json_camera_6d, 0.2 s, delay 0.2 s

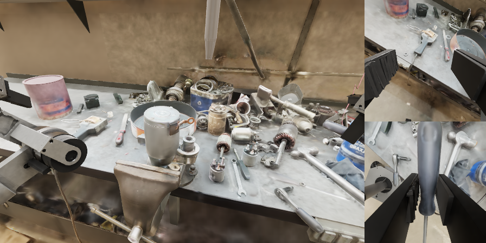R 416 32 421, -8 80 60, 87 -24 43, 22. L -421 -36 419, -3 16 99, 95 -31 7, 72. Base. Camera 441, 1 -87 -49
{"right": {"position": [0.416, 0.032, 0.421], "rotation": [-0.483, -0.556, 0.677, 0.872, -0.238, 0.427], "gripper": 0.022}, "left": {"position": [-0.421, -0.036, 0.419], "rotation": [-0.319, -0.937, 0.142, 0.948, -0.311, 0.074], "gripper": 0.072}, "base": [0.000, 0.000, 0.000]}

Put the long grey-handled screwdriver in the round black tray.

{"right": {"position": [0.416, 0.032, 0.421], "rotation": [-0.484, -0.556, 0.676, 0.872, -0.239, 0.428], "gripper": 0.000}, "left": {"position": [-0.421, -0.036, 0.418], "rotation": [-0.319, -0.937, 0.143, 0.947, -0.311, 0.074], "gripper": 0.072}, "base": [0.014, 0.015, -0.016]}
